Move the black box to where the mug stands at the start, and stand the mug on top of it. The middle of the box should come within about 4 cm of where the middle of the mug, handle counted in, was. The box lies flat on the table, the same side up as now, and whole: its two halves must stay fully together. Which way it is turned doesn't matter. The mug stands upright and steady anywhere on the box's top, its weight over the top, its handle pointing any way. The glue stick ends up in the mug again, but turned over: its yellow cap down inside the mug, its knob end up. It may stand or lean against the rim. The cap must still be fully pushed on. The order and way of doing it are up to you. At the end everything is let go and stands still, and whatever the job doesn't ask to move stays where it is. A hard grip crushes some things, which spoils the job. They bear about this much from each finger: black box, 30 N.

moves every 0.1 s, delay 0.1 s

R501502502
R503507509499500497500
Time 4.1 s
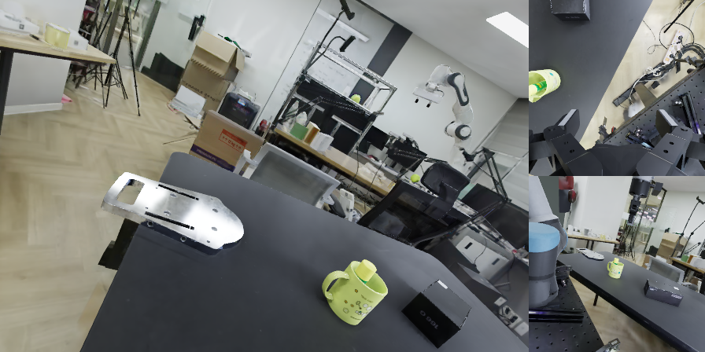C519 R636494304501600503561501420085

R506515520497500493500
R506524531496500489500
R503533541496501486500
R497540550498501484500
R488546557500501481500
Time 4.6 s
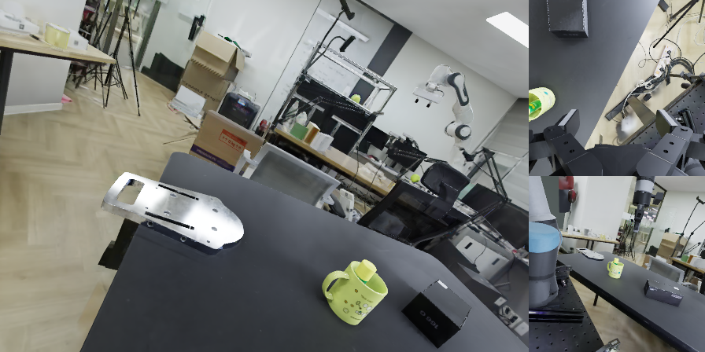C519 R638502317516599500559490420085

R477550560503501480500
R464554560507501478500
R452556556510501479500
R441556548513500480500
R434554538516500482500
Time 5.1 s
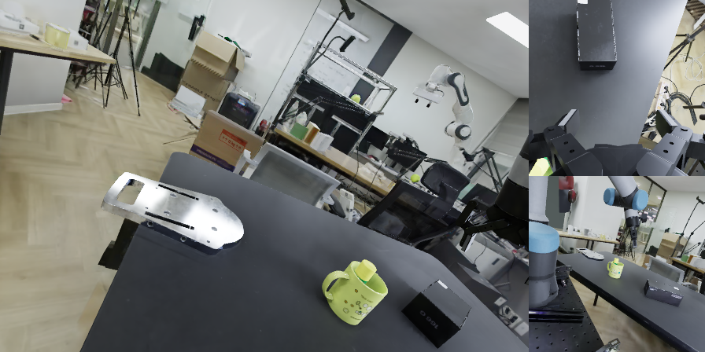C519 R624524344547588510553481417085

R431551527518499484500
R433546516518498486500
R439540506517498489500
R448533499515498492500
R461525495511498495500
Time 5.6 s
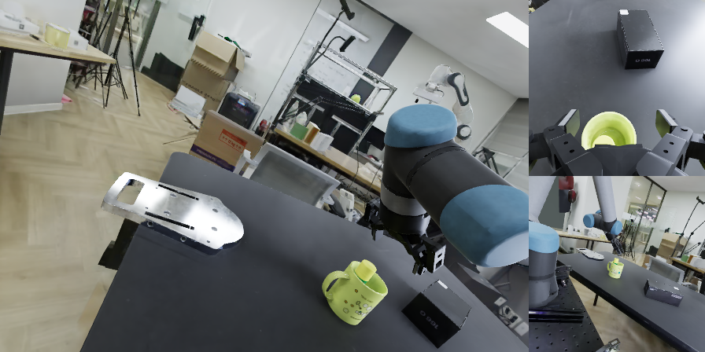C519 R594544354564569534552494414085

R476516494506499497500
R490509495
R498505497
R500503498
R500503498
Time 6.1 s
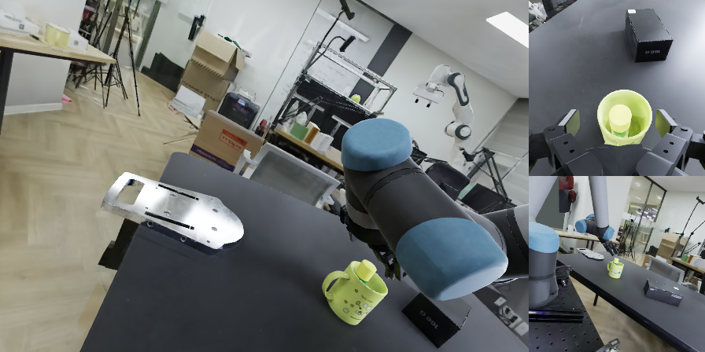C519 R586548353566564540552500415085

R500503498
R501502499
hold
hold
R502505500500500501472
R505508501500500501472
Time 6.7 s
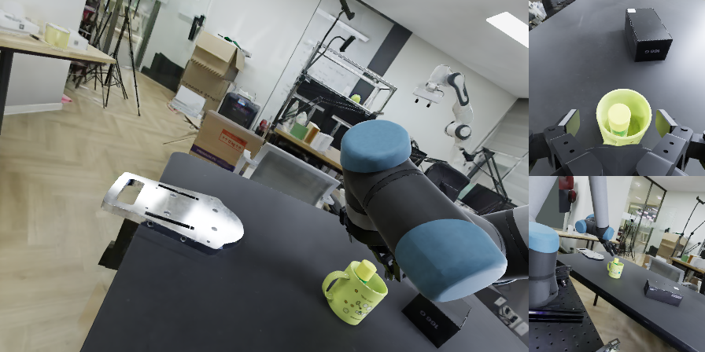C519 R586549353566564540552500415084

R507511502499500502474
R507512503499500501489
R506511503
R506511502499500501500
R505507501
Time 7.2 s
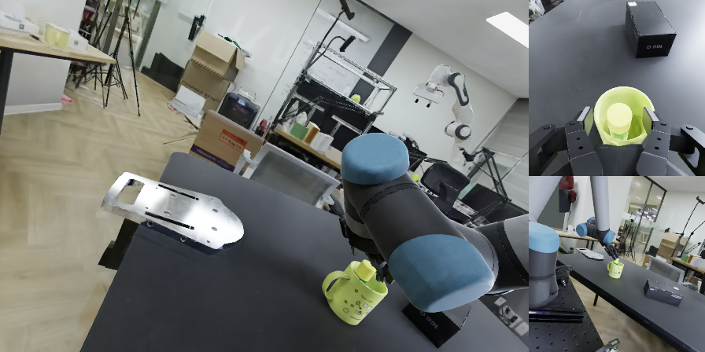C519 R588553354565565540552500415057

R504505501
R502502500
R501502500
R501501500500500500460
R501501500500500500460
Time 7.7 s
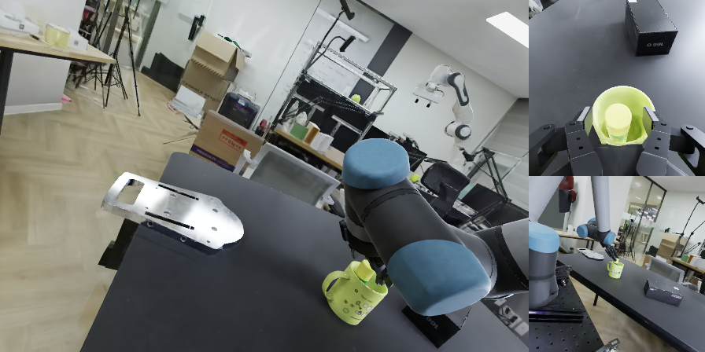C519 R589555354564566539552500415055

R501500500500500500460
R500500500500500500461
R500500500500500500472
R500500500500500500472
R500500500500500500472
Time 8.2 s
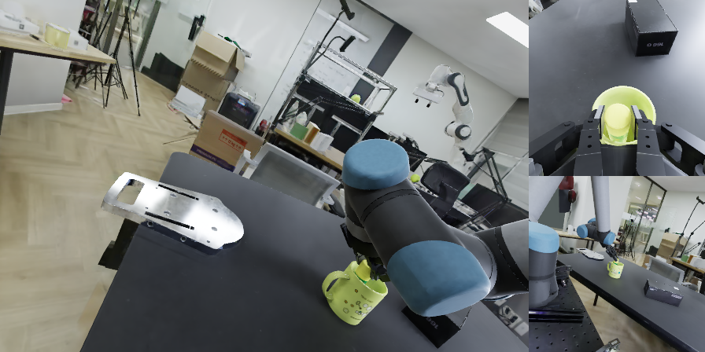C519 R589555354564566539553500415029

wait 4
R504496501498500503490
R507492502497500506490
R509489503495500508490
R509488503496500508490
R510487503495500508490
R510486504496500509490
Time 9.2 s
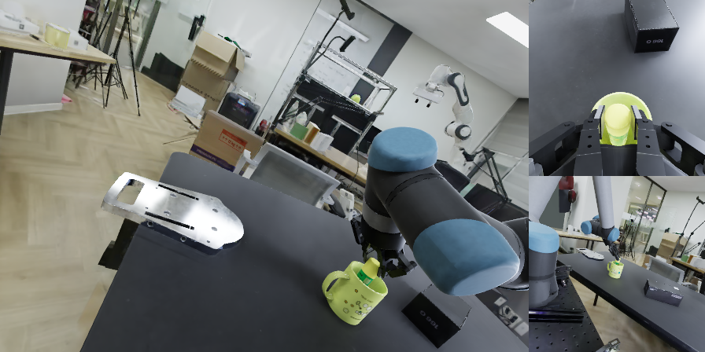C519 R592552355558574535552499415029

R510487505495500509490
R510487506495500510490
R510487506495500510490
R510487506495500511490
R510487507495500511490
